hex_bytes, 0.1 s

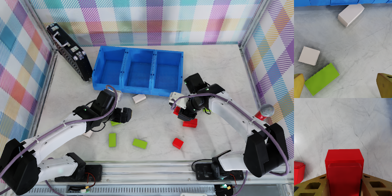R 140 837 402, -32 94 14, 37 -2 93, 31. L -144 839 413, 30 81 50, 94 -18 -28, 85. Camera 950, -2 87 50, 100 2 0

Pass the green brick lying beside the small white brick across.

7B281181980E762778FFF7EC7E8826858770767198
